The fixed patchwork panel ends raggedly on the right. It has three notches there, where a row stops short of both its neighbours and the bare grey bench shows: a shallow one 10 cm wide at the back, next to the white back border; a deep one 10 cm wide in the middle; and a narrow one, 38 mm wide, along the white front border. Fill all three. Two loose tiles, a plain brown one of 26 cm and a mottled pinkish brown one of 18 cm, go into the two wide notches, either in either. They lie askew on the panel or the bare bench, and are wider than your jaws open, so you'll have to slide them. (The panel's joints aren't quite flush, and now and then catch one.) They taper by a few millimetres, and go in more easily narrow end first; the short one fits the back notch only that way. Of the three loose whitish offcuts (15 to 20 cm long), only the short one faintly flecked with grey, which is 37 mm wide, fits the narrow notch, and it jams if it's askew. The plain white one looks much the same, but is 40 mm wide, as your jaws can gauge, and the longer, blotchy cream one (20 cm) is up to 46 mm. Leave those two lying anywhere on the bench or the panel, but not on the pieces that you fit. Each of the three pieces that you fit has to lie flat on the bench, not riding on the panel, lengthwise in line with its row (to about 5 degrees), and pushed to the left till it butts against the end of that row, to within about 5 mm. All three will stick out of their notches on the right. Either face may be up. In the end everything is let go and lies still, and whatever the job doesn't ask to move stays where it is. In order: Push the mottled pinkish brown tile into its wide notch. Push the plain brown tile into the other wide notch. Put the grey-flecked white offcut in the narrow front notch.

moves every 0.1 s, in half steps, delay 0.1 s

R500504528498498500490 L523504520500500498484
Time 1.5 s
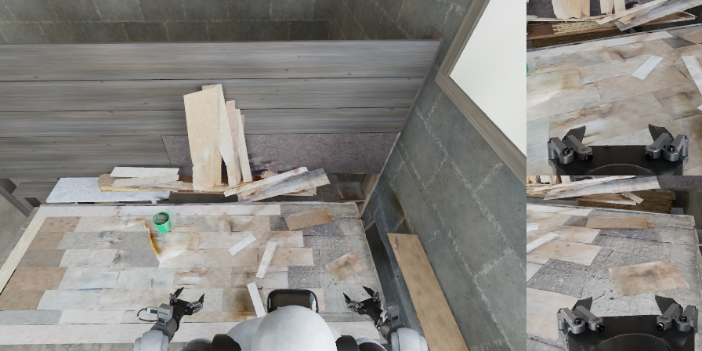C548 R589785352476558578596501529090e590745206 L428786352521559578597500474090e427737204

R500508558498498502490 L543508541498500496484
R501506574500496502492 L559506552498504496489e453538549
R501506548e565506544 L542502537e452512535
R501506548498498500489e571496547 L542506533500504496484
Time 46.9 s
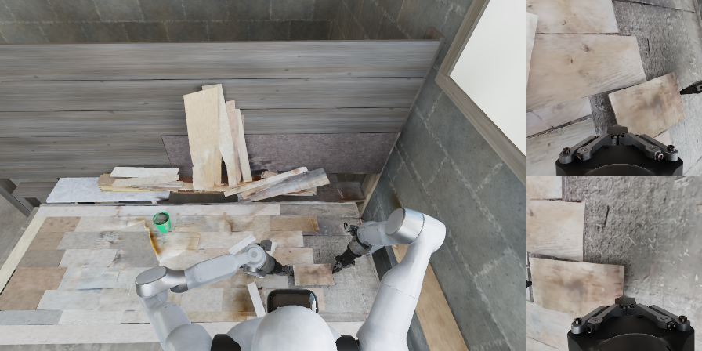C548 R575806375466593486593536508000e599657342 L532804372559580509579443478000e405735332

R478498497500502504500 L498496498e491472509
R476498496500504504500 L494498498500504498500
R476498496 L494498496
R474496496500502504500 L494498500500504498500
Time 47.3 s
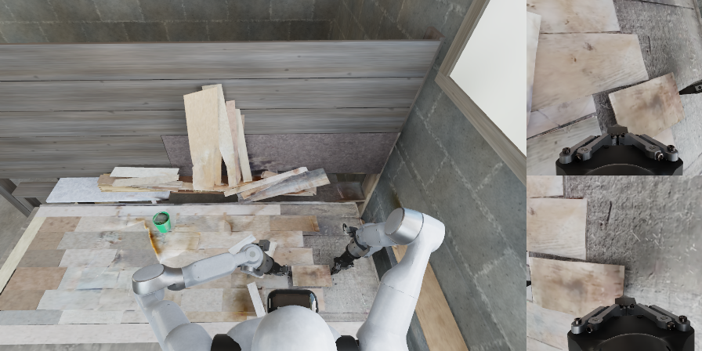C548 R574806373465593486593536506000e598656342 L531805372560580508579443476000e403731333

R474496498502504502500 L494498498e491476507
R478496499 L498498498e495472512
R482496499e510502495 L500496498
R488496503e512504495 L506494496
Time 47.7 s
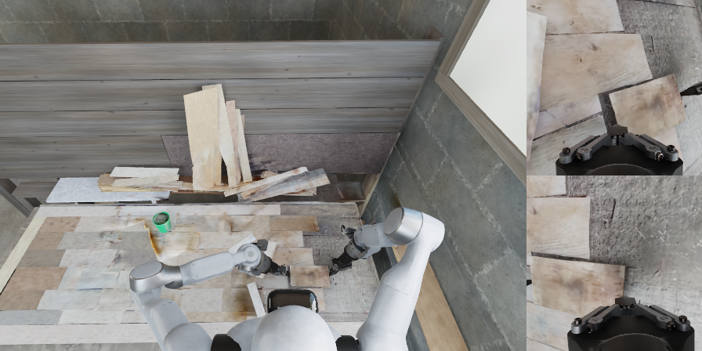C548 R572806373465593487593535504000e598656342 L529805372560580507578443475000e402728334

R488496503 L506494496
R488496503 L506494496
R488496503 L506494496
R488496503 L506496496
R488496503 L506496496
R488496503 L506496496
R488496503 L506496496
R488496503 L506496496
R488496503 L506496496
R488496503 L506496496
R488496503 L506494496
R490498503 L506498496
R490500503 L504500496
R492502505 L504506496
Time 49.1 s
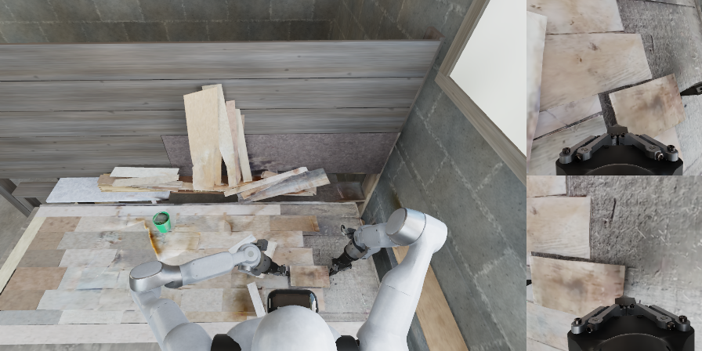C548 R572806373465593487593535504000e599656342 L529805372560580507578443475000e401727334

R492504505 L502512498e501488508
R492504505 L502512498e501484510
R492502505 L500506500
R496504504 L504504498
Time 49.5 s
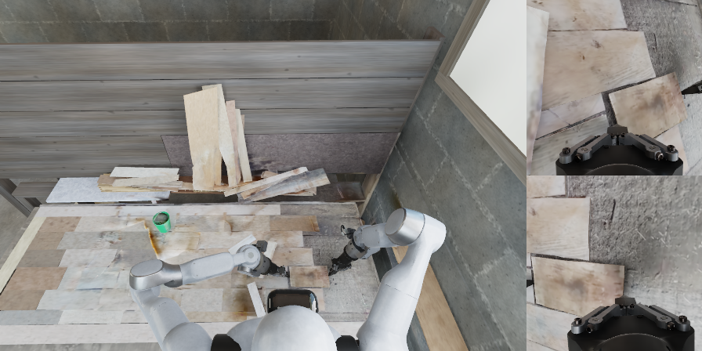C548 R571807373465593487593536504000e599657342 L528807372560579507578443475000e401726335

R496506504 L504504498
R496506502 L504504498
R494504504e512508499 L502506498e503484510
R494502502e512506497 L504504498e503480512
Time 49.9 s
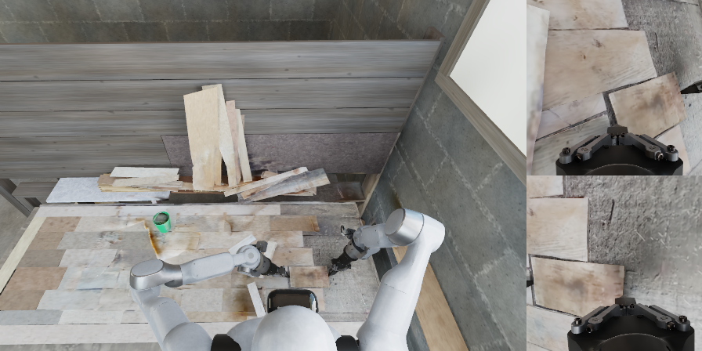C548 R572808373465593487593536504000e599658343 L528808372561579507578443475000e402726335

R494502500 L502500496
R494500498 L504500496
R494502498 L504500494
R500502498 L502500496
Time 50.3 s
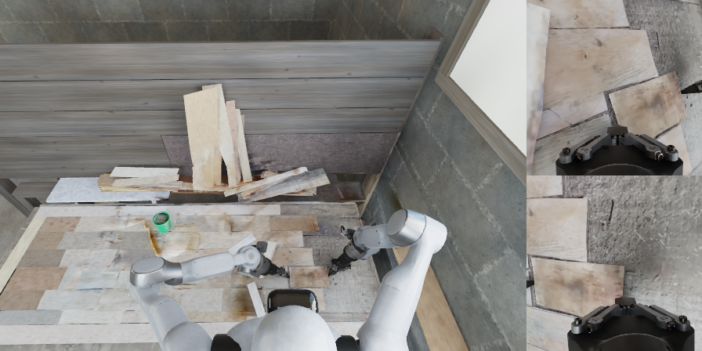C548 R571809373465593487593536504000e601659342 L528809372560579507578443475000e402723336

R504504498 L500500496e500486506
R506504498 L500500496e499482508
R510506499 L498500496
R514506499 L496500496
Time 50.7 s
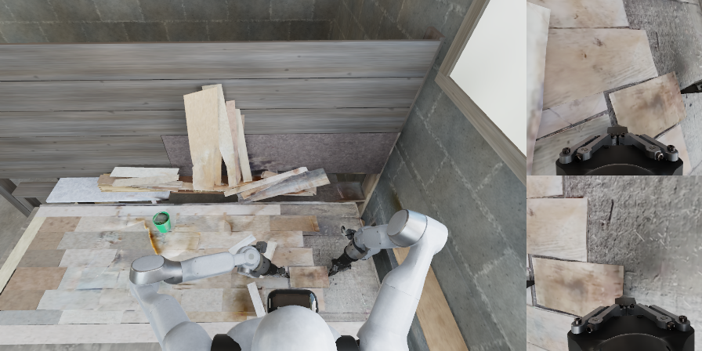C548 R572809373464592488593537504000e601659342 L528809372561579507578442475000e402722337

R516508499 L496500498
R514506499
R514506499
R514506499
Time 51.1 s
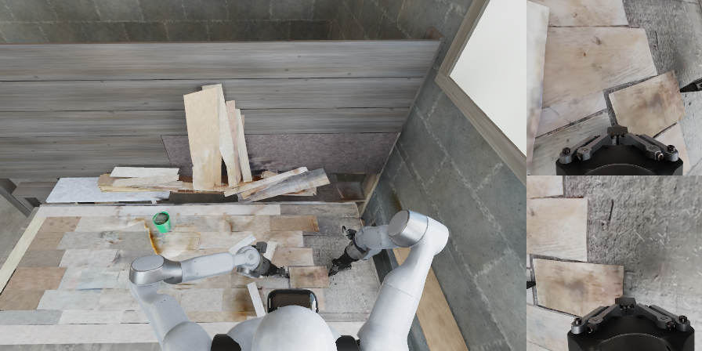C548 R572809373462592487592538504000e602659342 L528809371561579507578442475000e401721337

R514506499
R514506499
R514506499
R514506499
R514506499
R514506499
R514506499
R514506499
R514506499
R514506499
R506502500 L498492500
R500498502 L496482500
R498498500 L484474501
R496498500 L474470500
R496500498 L468472502
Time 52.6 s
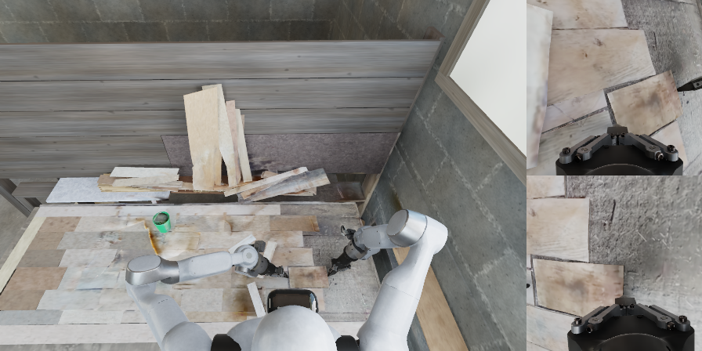C548 R571809373463592487593537504000e601659342 L525806371561579507578443475000e399719336

R496500500 L474476498
L482480499
R502502500 L486484499e488474497
R500502500 L488486499e492472499
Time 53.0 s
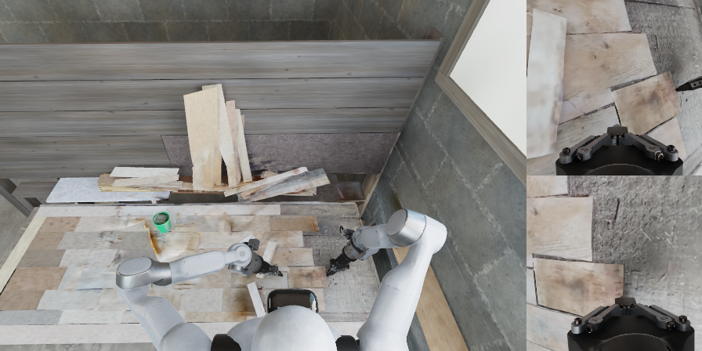C548 R570809373463592487593537504000e600659343 L520802371561579507578443475000e395716332

L488490501
R498500500 L492492499
L492492497
L492490497
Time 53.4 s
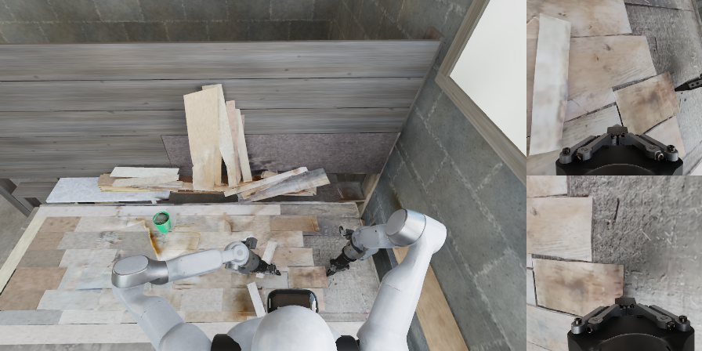C548 R570809373464592487593537504000e600659343 L518800371561579507578443475000e393712332

L496492498e498480502
R494500500 L500496500e502480506
R492498499
R492498499
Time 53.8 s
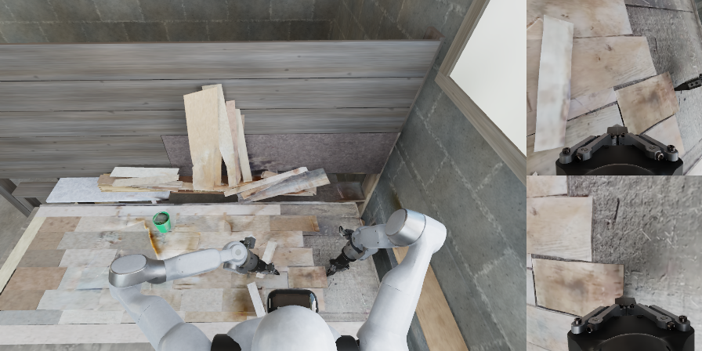C548 R570809373464593487593536504000e600658343 L516799371561579507578443475000e393709332

R494498500 L504498498
R494498500 L504498500
R494498500
R494498502
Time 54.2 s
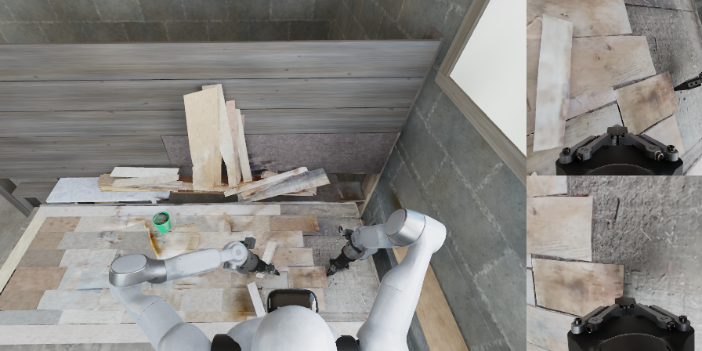C548 R569809373465593487593536504000e600658343 L517799371561579507578442475000e392709331

R494498502
R494498502
R494498502
R494498502
R494498502
R494500502
R494500502
R496498502
R498498502 L470496498504502502514
R500498502 L440492496508504505509
R504498502 L424492497508504505507
R504498502 L450494495504504502500
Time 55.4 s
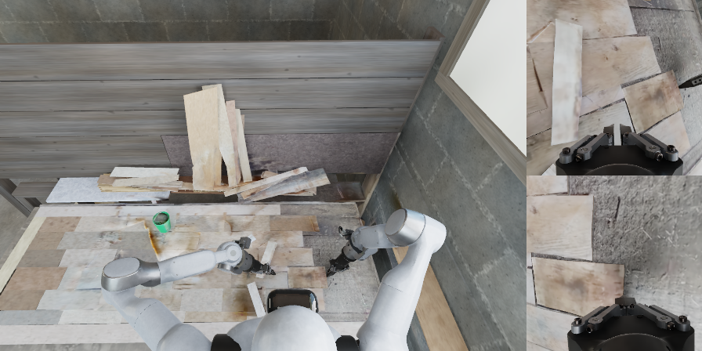C548 R569809373465593487593536504000e600658343 L511798371560580508578444472009e389708328

R506488504 L450494497504504502508
R506478504 L438492494506504502508
R508474505 L424492497508504505506
R508482503 L450494495506502504500e478472466
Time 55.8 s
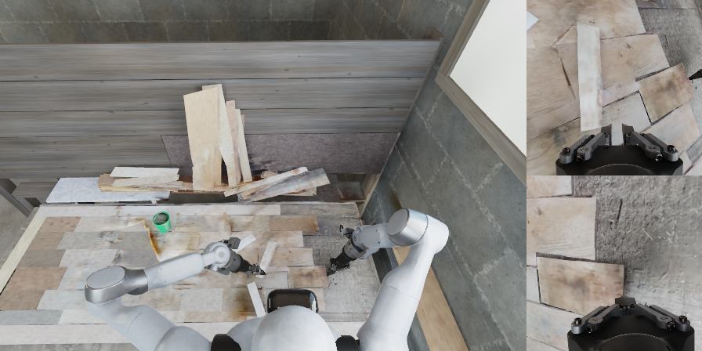C548 R569806373464592487593537504000e600656341 L497796371559581510578447467015e382704318

R483484489504498496514 L450494497504502502509e480472467
R460482475506496494506 L436492494506506502509
R438476468506494494500 L420494499508504505507
R437478484506496502500 L450494499
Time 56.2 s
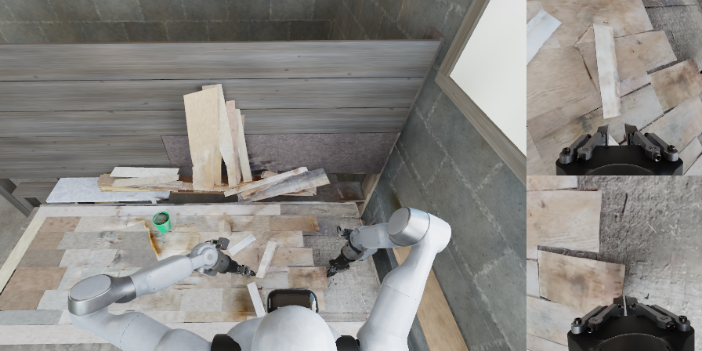C548 R569803370470595490595531507002e598651339 L486795370557581511578450462024e378700309

R420482473506496506510e499484488 L452494497504502504509
R395482459508494505510e497478486 L438492496506504504509
R377480448505492508509 L424492497508502505506
R375488448499494512509 L448496497
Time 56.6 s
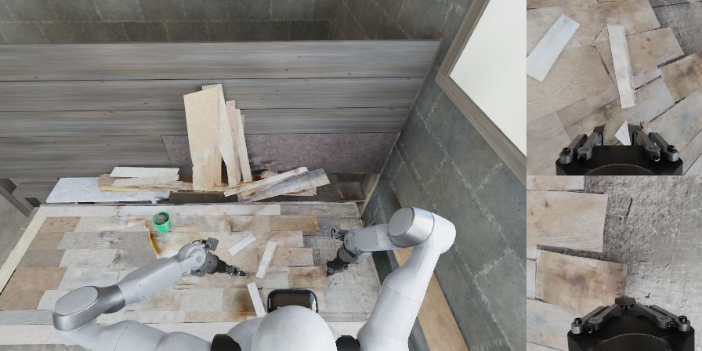C548 R568801370478598497597522512000e597647336 L474793370556582513578454458033e374697300

R350496436497494510517 L448494497504502502509
R352504438495494512517e481510519 L466496498502504502509
R352512436493496512516e490520523 L480500503502500502507
R350518436491498513513 L498502498
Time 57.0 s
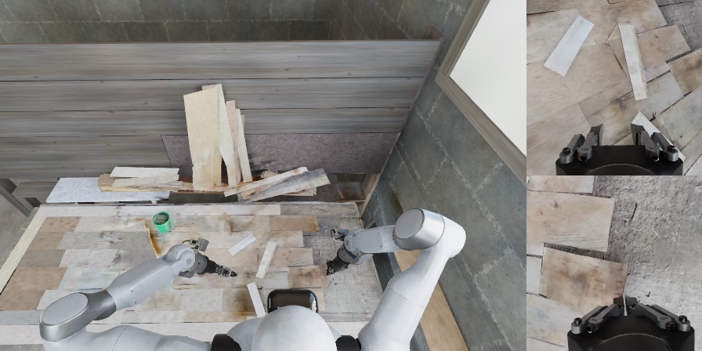C548 R568798370480598500597520515006e599644333 L466792370555583514578456456041e373692295

R346518436491498513510
R346518436491498513509 Le502486506
R346520436491498513509e476524534 Le503482508
R346520436491500513509e482526535
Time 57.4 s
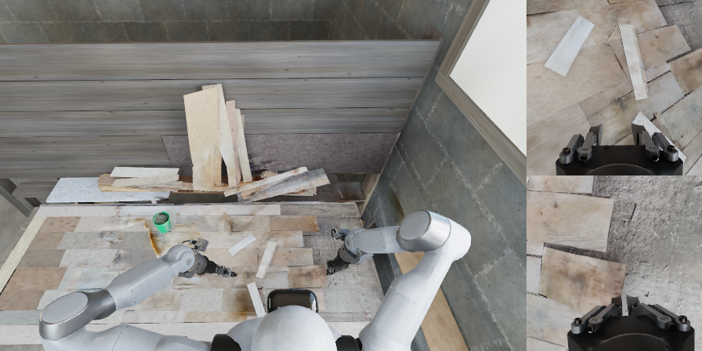C548 R568798371479598500597520515008e602645332 L466792369555582515578456456042e373691295

R346520436491500511509
R346520436491498511509
R346522436491498511509e467522542
R346520436491498513508e475526538 Le505478510
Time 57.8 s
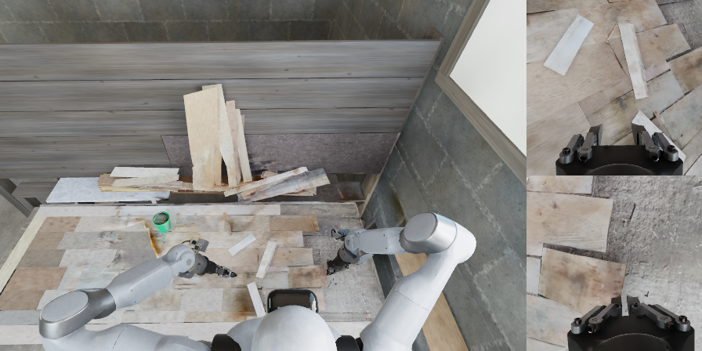C548 R569798371480598500597520515009e605646330 L466792369555583514578456456042e373690296

R346520436491498513508 Le505476512
R346520436491498513509
R500500500500500500509
R500500500500500500508
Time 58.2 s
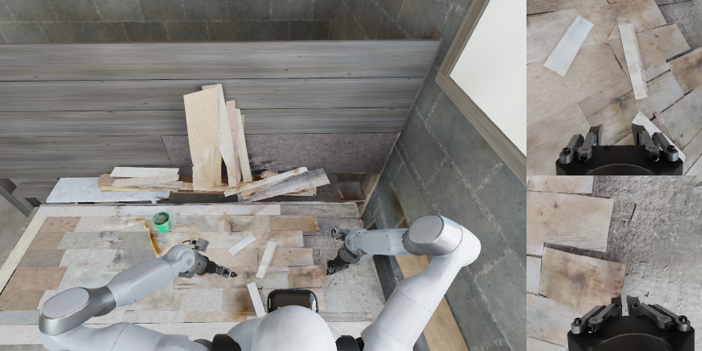C548 R569798371480598500597520516010e608647329 L466792369555583515578456455042e373688297

R502498502500500502507
R498498500500500504505
hold
R496500500
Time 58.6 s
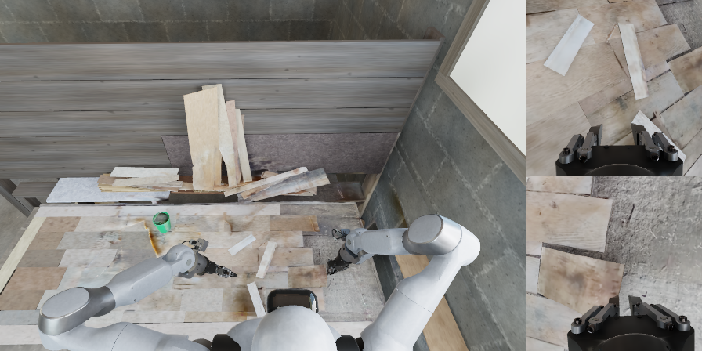C548 R569798371480598500597520516015e607647329 L466792369555583515578456456042e373687297

R496500500
R494500498
R494502500
R494504500
R494510502
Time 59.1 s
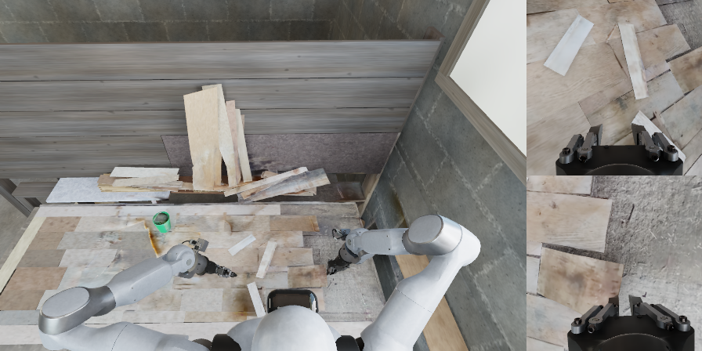C548 R569798371480598500597520516015e607647330 L466792369555583515578456456042e374687297

R494514504e485506517
R495520508e483510521
R495520510
R493520512
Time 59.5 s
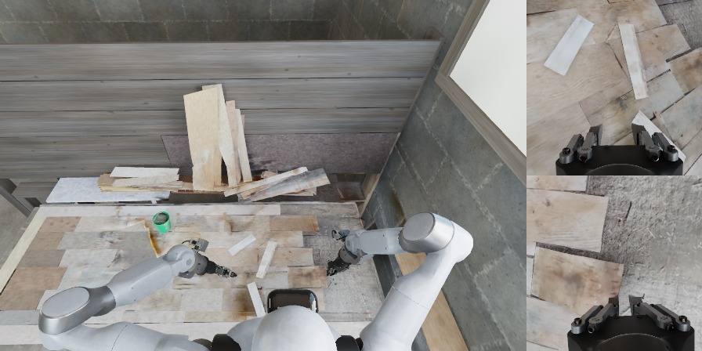C548 R570801371480598499597520516015e605649332 L466792369555583515578456456042e374687297

R493520514
R493518514
R491514511
R489510509
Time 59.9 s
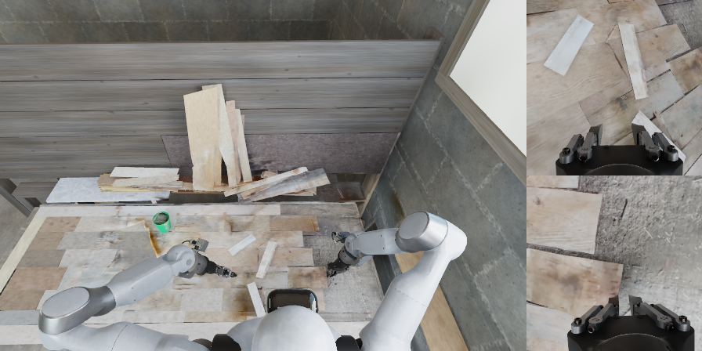C548 R571806372480598499597520515015e605652335 L466792369555583515578456456042e374687297

R489508509
R489506507
R489504507
R495500508
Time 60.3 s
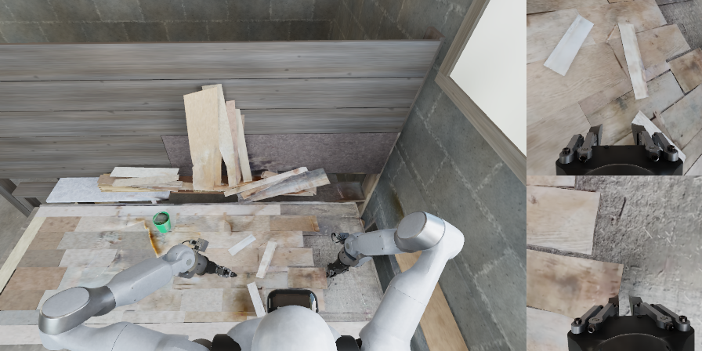C548 R571808372480598499597520515015e605654336 L466792369555583515578456456042e374687297

R500500506
R500500506
R504498506
R508498507
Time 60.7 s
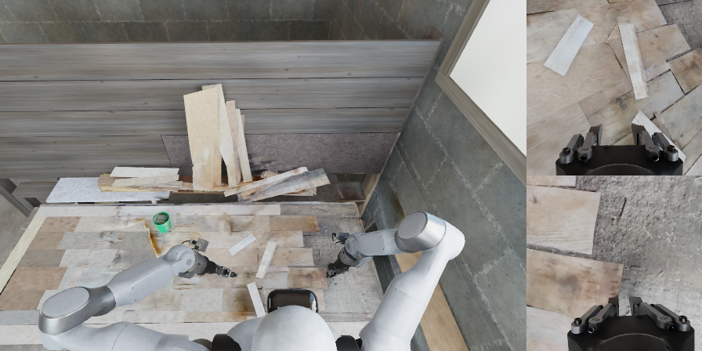C548 R571808372479598499597521516016e606654336 L466792369555583515578456456042e374687297

R512498507
R514498507
R512498505
R510500503e494496502
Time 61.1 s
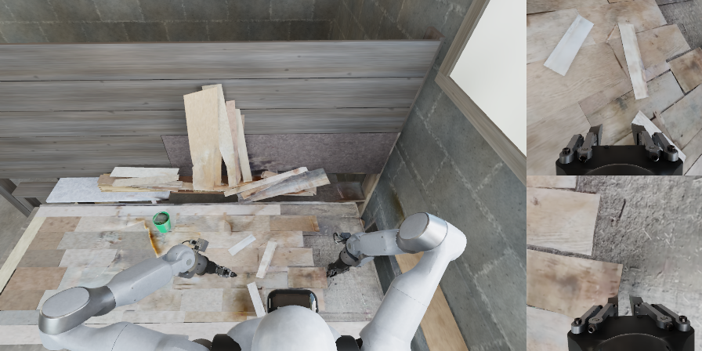C548 R571808372478597499596522516017e606654336 L466792369555583515578456456042e374687297

R510500503e494496502
R510500503
R510500503
R510502501
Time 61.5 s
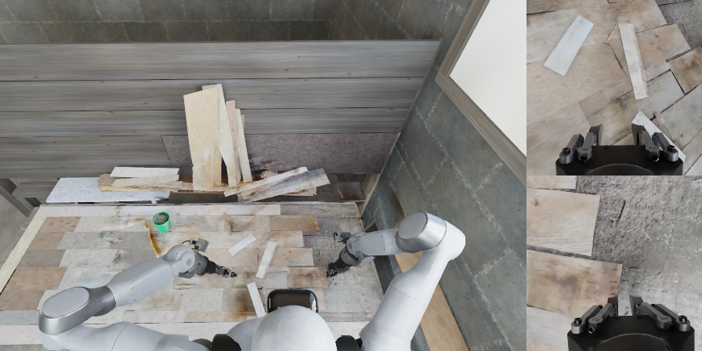C548 R572807372478597500596522516018e606653336 L466792369555583515578456456042e374687297

R508502501
R506500500
R504500500
hold
hold
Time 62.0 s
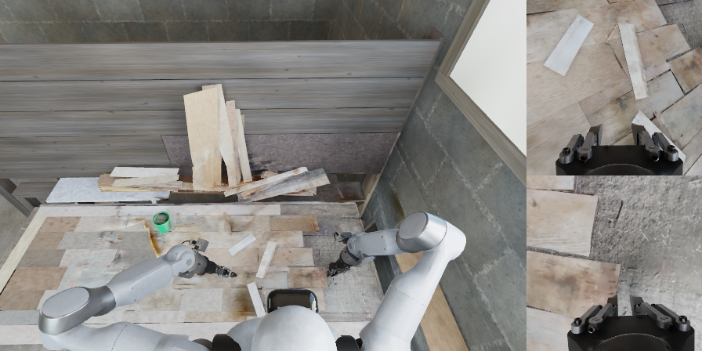C548 R572807373478598500596522516018e606653335 L466792369555583515578456456042e374687297

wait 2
R508500476509502493500
R513498453517504487500
R501496426515504487500
R495498424513504489500e539492463
R487500429513502491500e540506469
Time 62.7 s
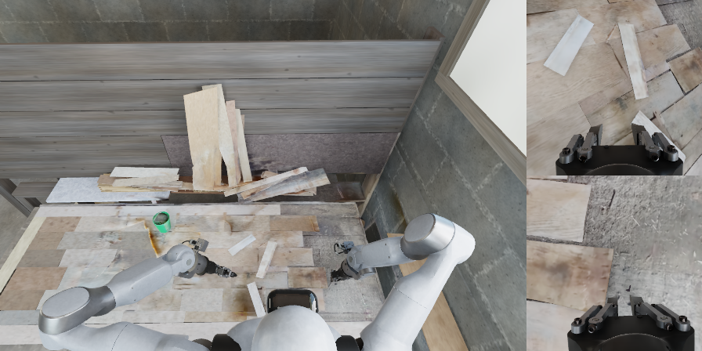C548 R576807366488599512598510515018e607649331 L466792369555583515578456456042e374687297

R476500434513502493500
R465500460506500494500
R455502479
R470502506e508516507
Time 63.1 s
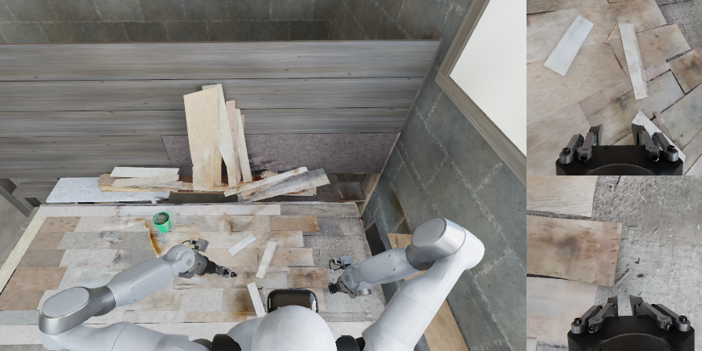C548 R573807356494598519599503514018e611650329 L466792369555583515578456456042e374687297

R487502511e516516499
R497502516
R497500512
R497500508
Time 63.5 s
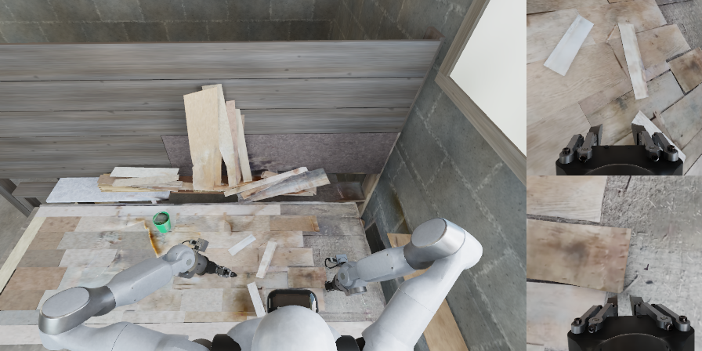C548 R570808359494598519599503514018e612652330 L466792369555582515578456456042e374687297

R495500508
R496500504
R496498498e513506493
R495486486e517496481
